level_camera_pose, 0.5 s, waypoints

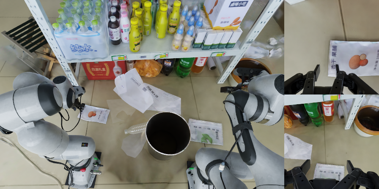R 479 740 479, 5 87 49, 100 -1 -9, 90. L -431 1085 537, -1 100 -1, 98 1 -18, 43. Camera 1138, 2 85 52, 100 -2 0
R620685370505587549600499491090 L392771384499600499598501482043

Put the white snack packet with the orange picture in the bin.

L397778385500600500598500480044
